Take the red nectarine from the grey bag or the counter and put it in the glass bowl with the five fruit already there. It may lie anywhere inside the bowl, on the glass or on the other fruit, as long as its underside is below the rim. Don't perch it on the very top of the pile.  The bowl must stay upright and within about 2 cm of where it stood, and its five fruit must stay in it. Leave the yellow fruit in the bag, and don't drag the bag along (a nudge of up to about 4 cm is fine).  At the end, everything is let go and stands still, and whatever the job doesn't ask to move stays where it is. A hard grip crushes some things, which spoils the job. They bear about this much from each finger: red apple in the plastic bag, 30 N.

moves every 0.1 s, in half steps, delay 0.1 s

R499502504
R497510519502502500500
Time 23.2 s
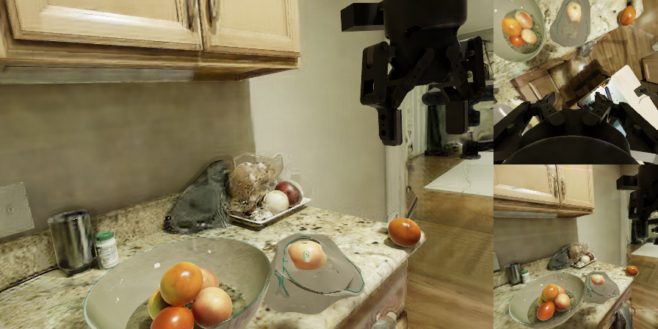C510 R549515335502600499595498530085

R495522541506506501500
R491536570511510502500
R492552599514514502500
R494568625518520501500
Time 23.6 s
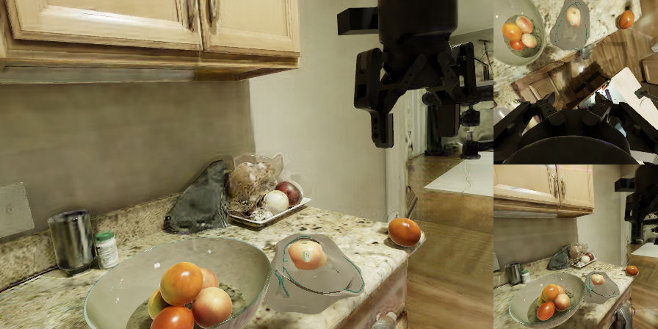C510 R548517339501600502596498529085

R500582648523524502500
R509596665527528502500
R521606677529530501500
R534614685531534501500
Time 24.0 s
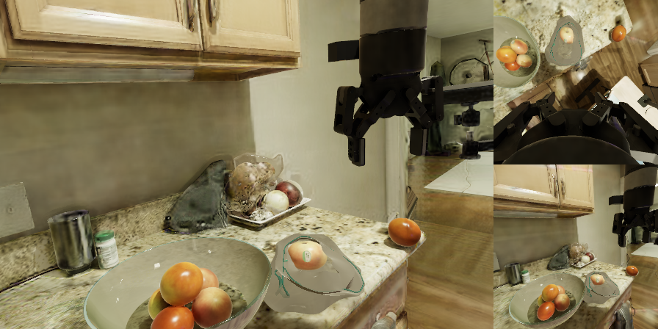C510 R547525356501599511598497520085

R549618687533536501500
R564620682535538500500
R579620674536538500500
R593618661536540498500
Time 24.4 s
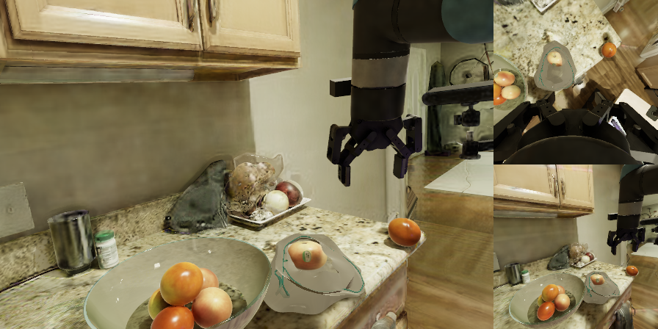C510 R552540382503596527600496504085

R605614647536540498500
R614608629534540498500
R619600610534540498500
R620590592532538497500
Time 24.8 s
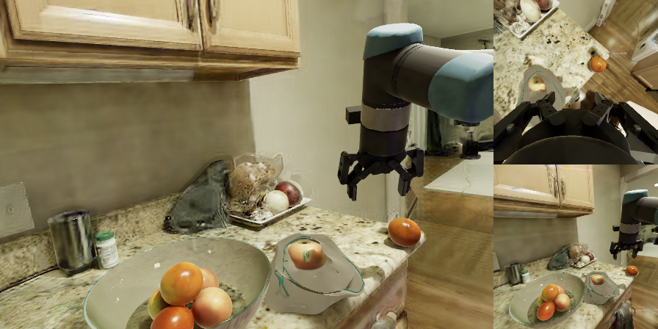C510 R562551398507592539599497489085

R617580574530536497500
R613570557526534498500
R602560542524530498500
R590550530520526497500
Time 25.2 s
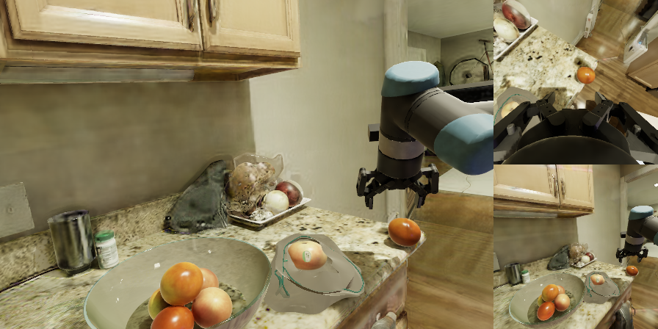C510 R577561409515585550596499473085

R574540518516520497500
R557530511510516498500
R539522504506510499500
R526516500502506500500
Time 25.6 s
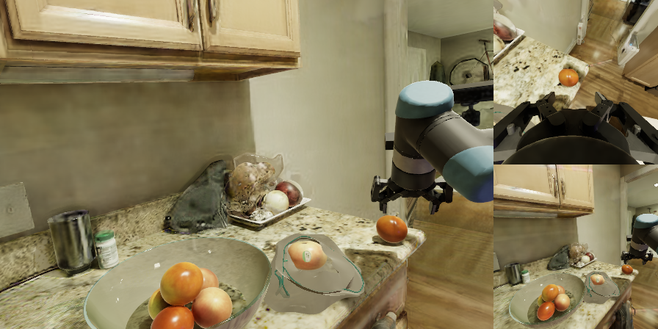C510 R584564411520581555594500466085

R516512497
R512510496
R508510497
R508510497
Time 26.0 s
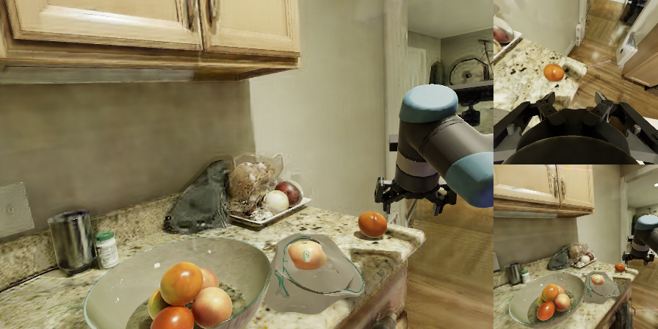C510 R586565412521581555593501464085

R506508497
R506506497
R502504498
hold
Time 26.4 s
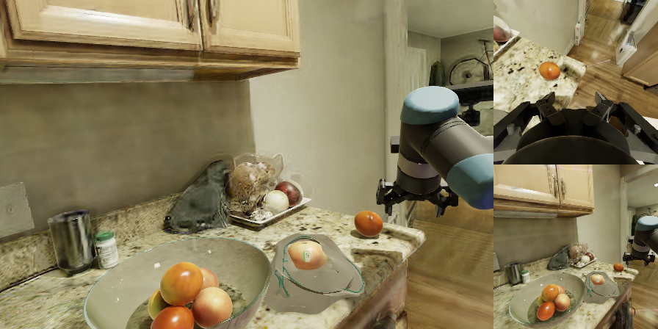C510 R587566411521581555593500464085

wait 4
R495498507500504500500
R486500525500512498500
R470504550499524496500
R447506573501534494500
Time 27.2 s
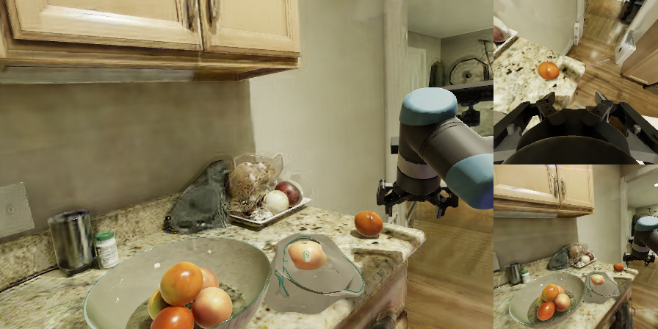C510 R587567413523581553592500461085

R424510593505544491500
R405510603508548489500
R393510601514546488500
R391510589516540487500
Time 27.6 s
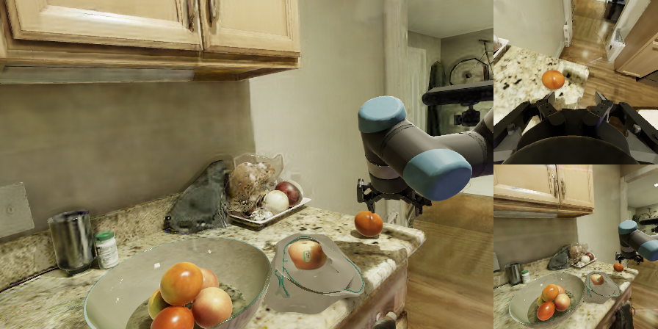C510 R580568422534580549584497446085

R407506566515530490500
R432504543511520492500
R453502524507512495500
R471500511504506497500
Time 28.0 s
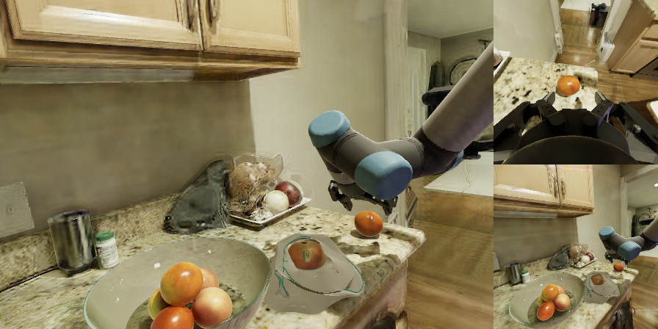C510 R570569431545576548575497434085

R481498505
R486498502
R488498500
R490498500
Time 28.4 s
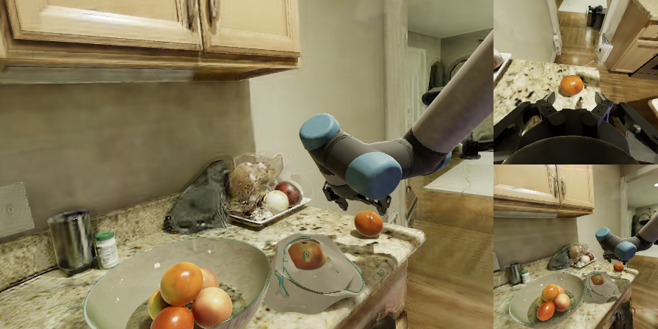C510 R568569432546575548574497433085

R494498499
hold
hold
hold
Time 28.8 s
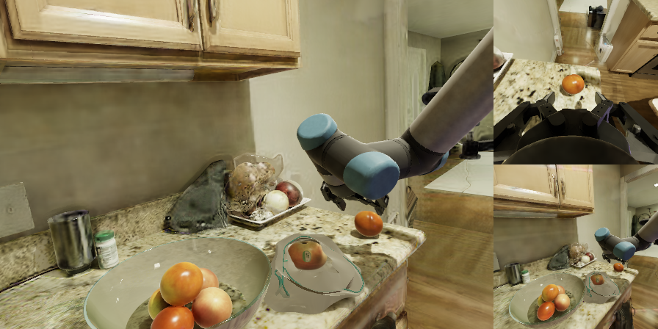C510 R567569432546575548574497433085

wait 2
R518530525
R550588569
R569620590
R566606580
R552578558
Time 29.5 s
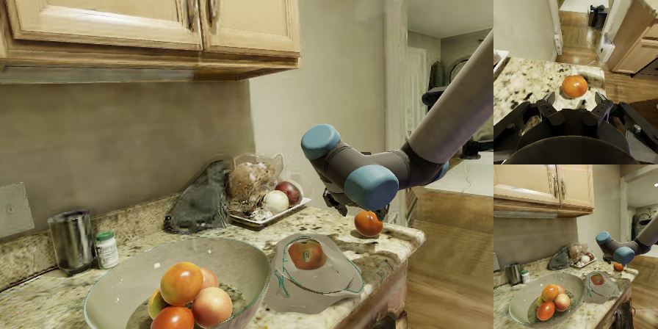C510 R571578439546575548575497434085

R534546535
R521524519
R516512510
R513506506
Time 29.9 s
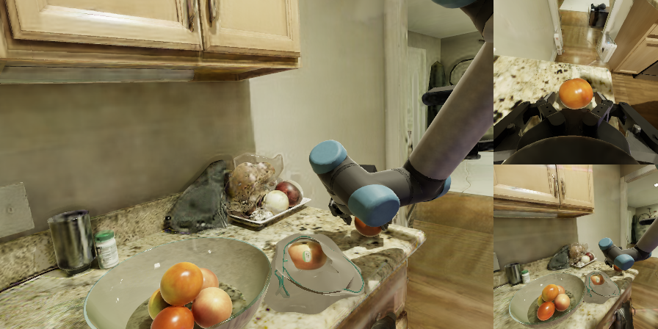C510 R574584443546575549575497434085

R511502504
R507500503
R504500501
hold
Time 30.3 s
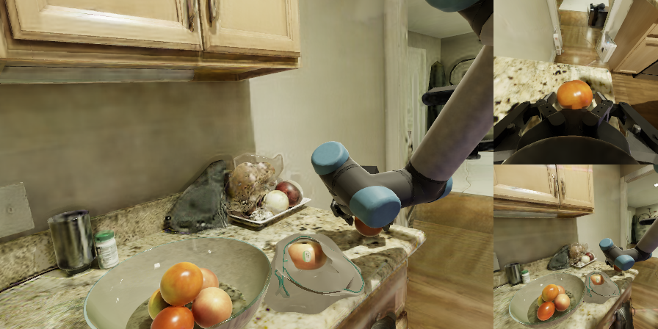C510 R576584444546575548574497433085

hold
hold
hold
R498498498500498500480
R498498498500498500480
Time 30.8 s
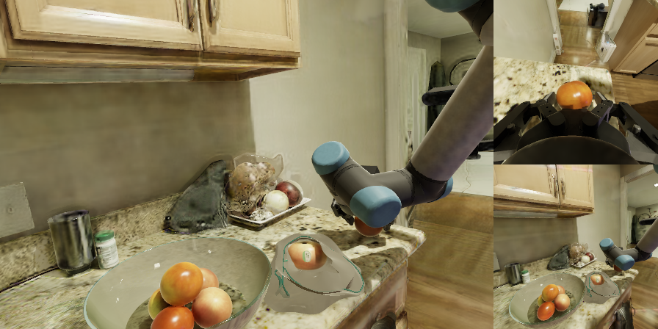C510 R576584444546575548574497433085

R498498498500498500480
hold
R498498498500500500493
hold
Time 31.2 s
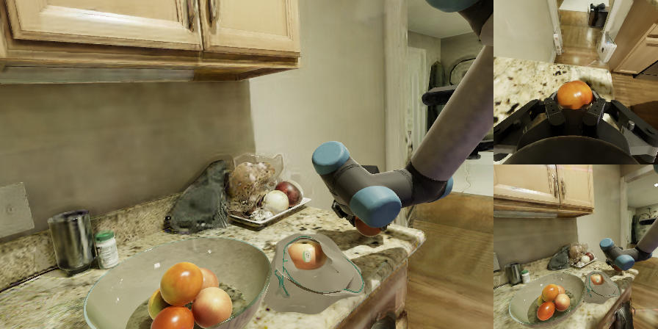C510 R576584444546575548575497433065

R495486495
R490474491
R478430477
R466392465
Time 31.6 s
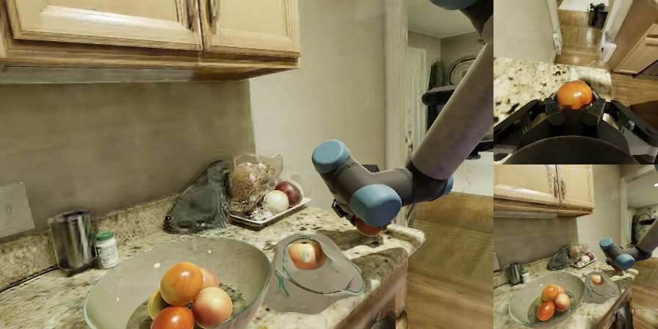C510 R576583443546575548574497433065

R454356455
R447332446
R456364456
R459374460
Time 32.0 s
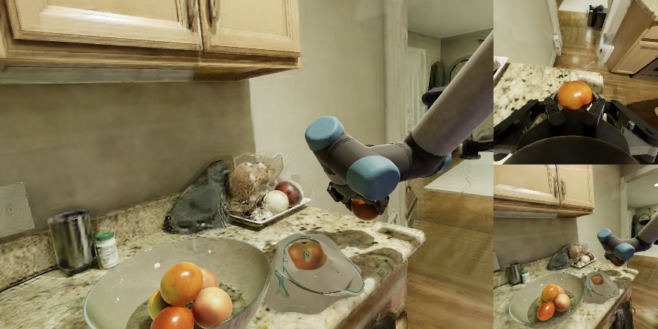C510 R572569439546575548574497433065

R462384466
R467402471
R472418478
R477440483
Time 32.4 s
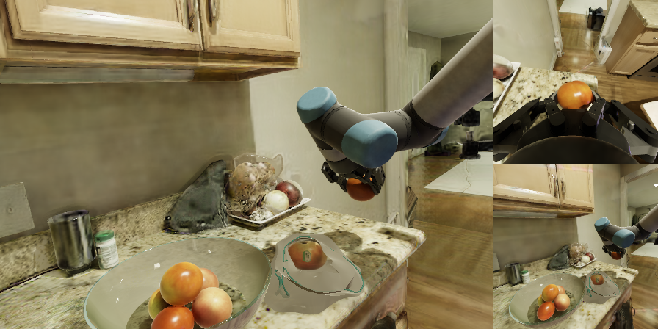C510 R567554434546575547574497433065

R484458490
R487472494
R489482498
R492486499
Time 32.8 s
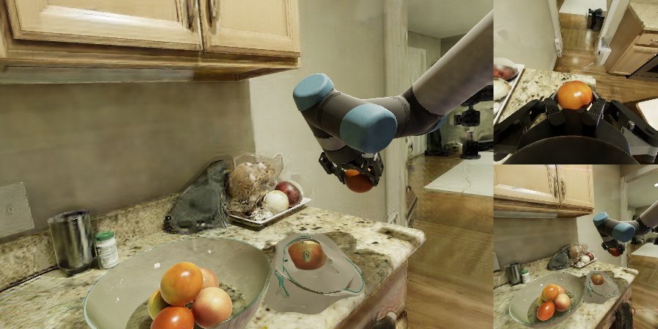C510 R566551433546575547574497433065

R492490499
R492490499
R492492499
R494494501
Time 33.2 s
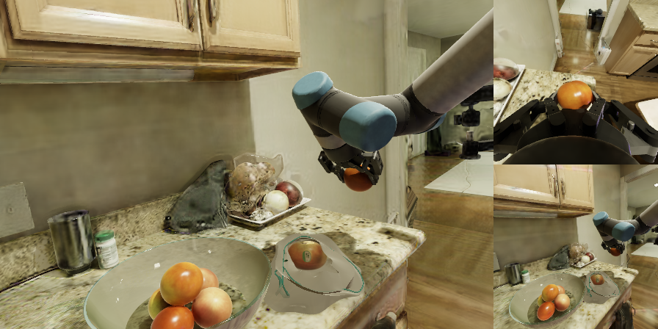C510 R566550433546575548574497433065

R496496501
hold
hold
hold
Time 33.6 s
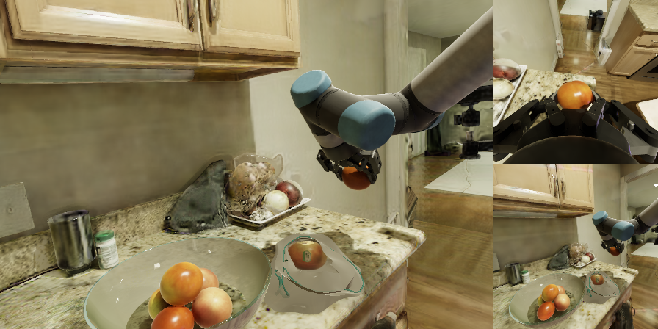C510 R565549433546575548575497433065

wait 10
R476506492496492501500
R411514466480472503500
R317524418461442506500
R216532352439408510500
R249524363447418509500
R310516389461438506500
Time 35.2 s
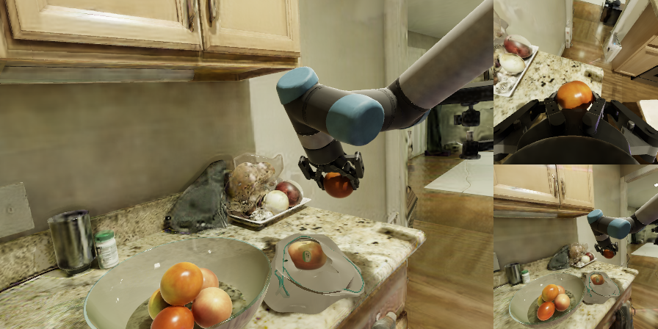C510 R547552425535582545586491450065

R278510333451422508500
R332504367462440506500
R272500282445414509500
R320496318457432507500
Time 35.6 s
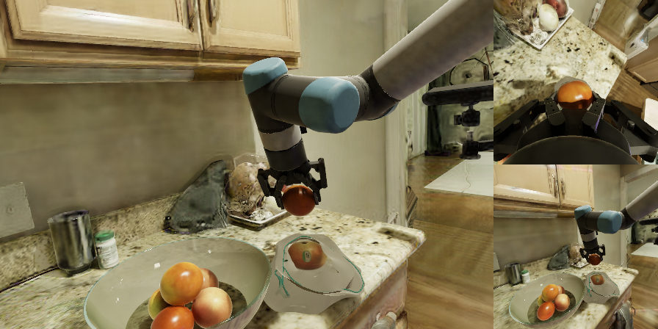C510 R519554406518592535598487484065

R288486245445412509500
R341484297457432507500
R333476248449420508500
R379478305462440506500
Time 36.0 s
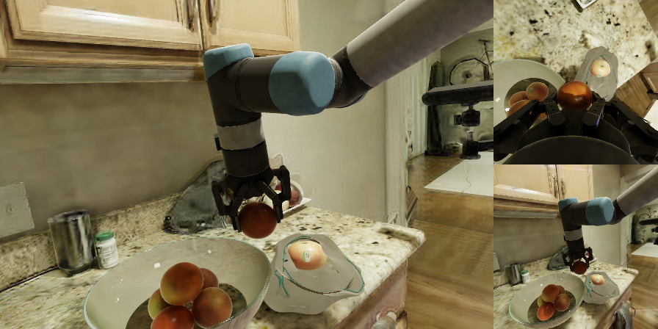C510 R499554382507598520598490515065

R386472286461436506500
R409472314466448505500
R435478361476460504500
R459482407485474505500
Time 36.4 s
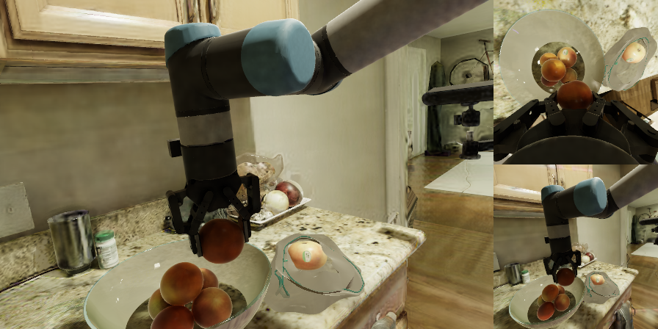C510 R484551356501600503591497542065

R477488447492486503500
R487492472496492503500
R492492485
R494494491
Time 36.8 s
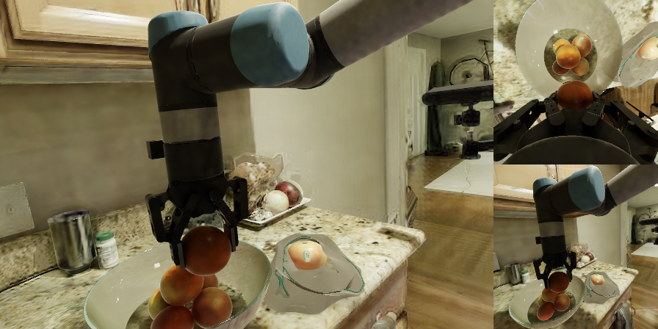C510 R482550350500600500588500548065

R495494495
R498496498
hold
hold
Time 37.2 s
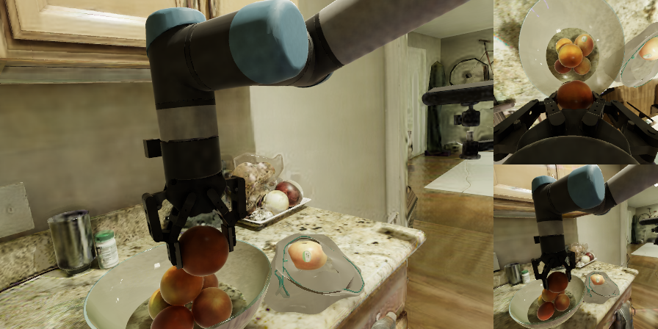C510 R481550349500600500587500548065

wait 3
R494534503
R482608503
R476680500
R479702495
R487668494
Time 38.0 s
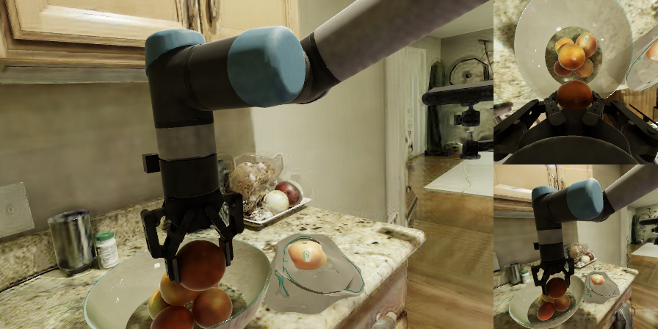C510 R479559350499600500588501548065

R495616493
R499570494
R501540496
R503526495
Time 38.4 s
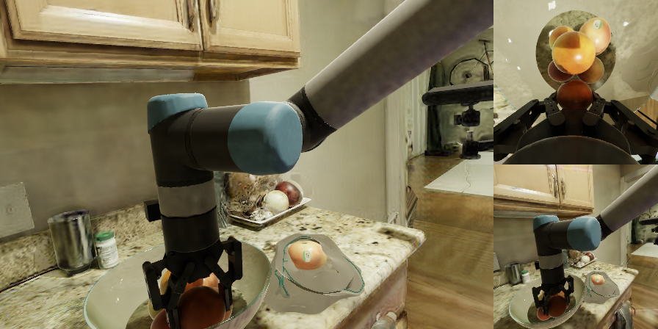C510 R478574349499600500588501548065

R503518495
R503514495
R504508497
R502504498
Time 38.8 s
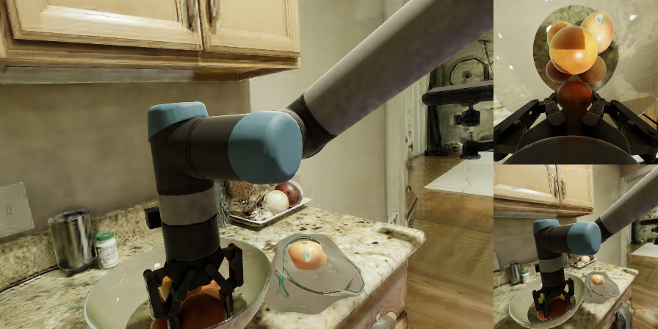C510 R478576349500600500588500548065

hold
hold
hold
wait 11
R500498502500500500513
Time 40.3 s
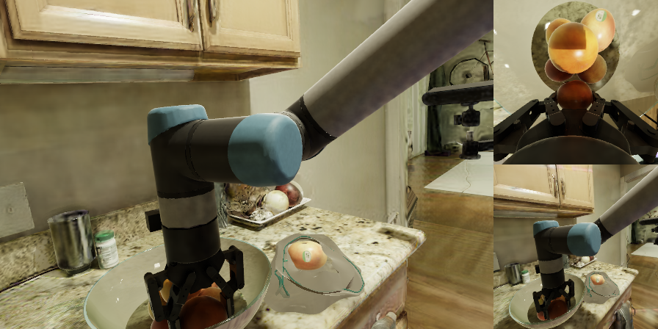C510 R478577349500600500588500548065

R500498500500500500513
R500500500500500500513
R500500500500500500513
R500492500
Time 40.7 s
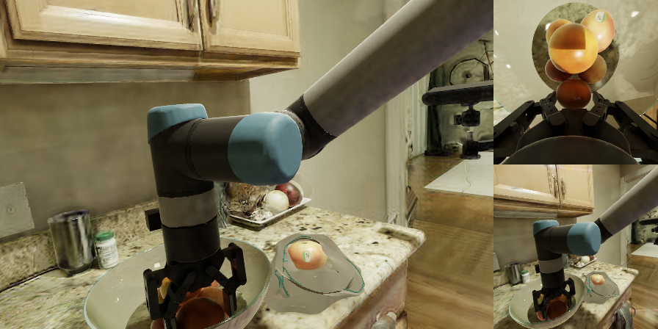C510 R478576349500600500588500548077

R500482500
R502452500
R502424498
R505400493500500500507
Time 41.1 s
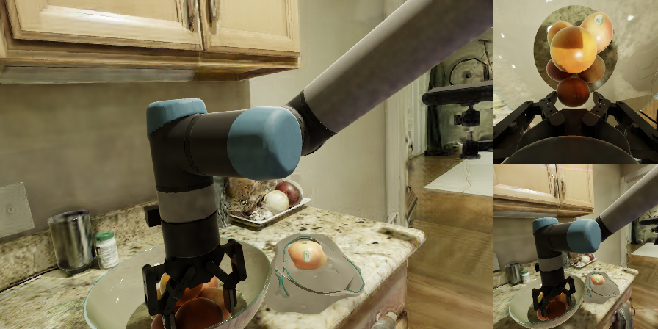C510 R478573349500600500588500548078

R508382487500500500507
R511388480500500500507
R512396476500500500507
R512420476
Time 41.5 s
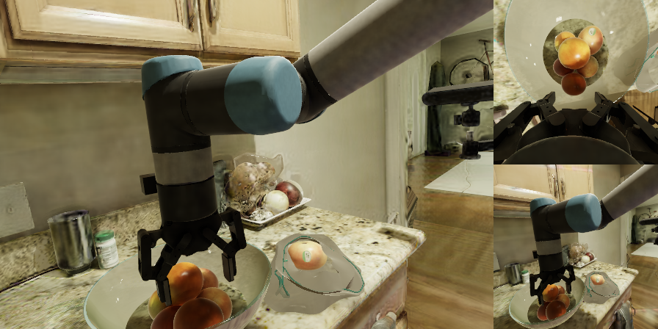C510 R479561348500600500588500548085

R511440478
R508460485
R506476489
R503486493
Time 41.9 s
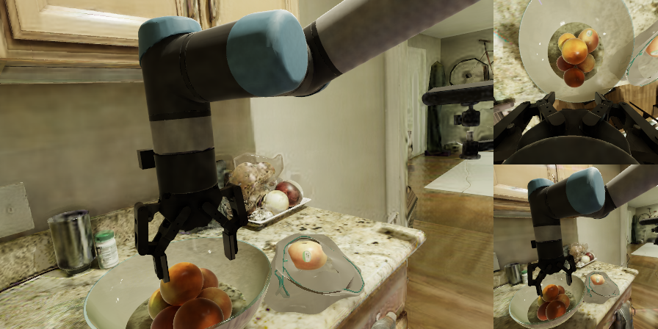C510 R480552345500600500588500548085

R501494496
R501498496
hold
hold
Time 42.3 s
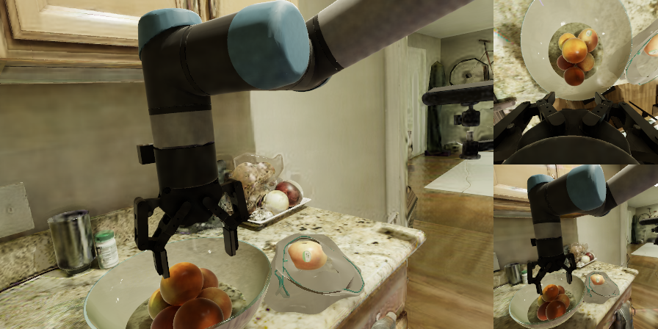C510 R480551345500600500588500548085

hold
hold
hold
hold
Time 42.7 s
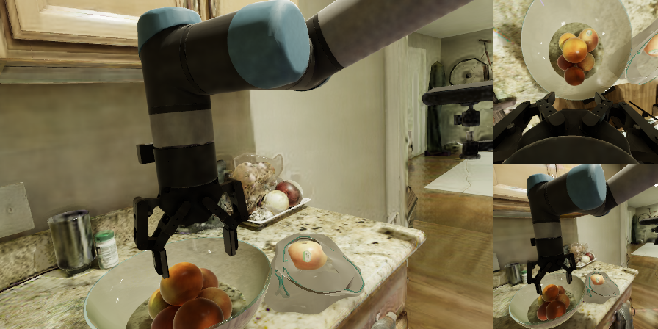C510 R480551345500600500588500548085

hold
hold
hold
hold
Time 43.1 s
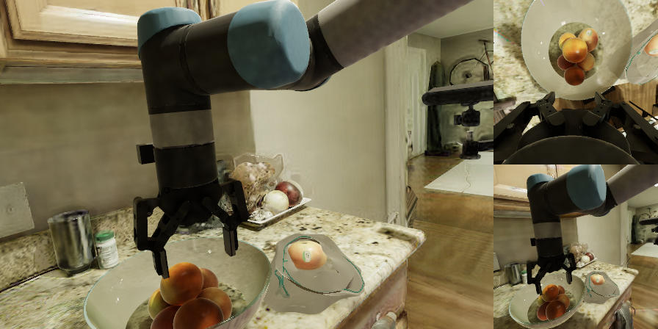C510 R480551344500600500588500548085

hold
hold
hold
hold
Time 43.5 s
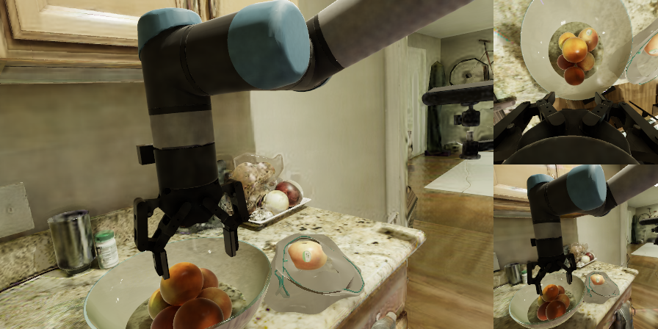C510 R480551344500600500588500548085

done
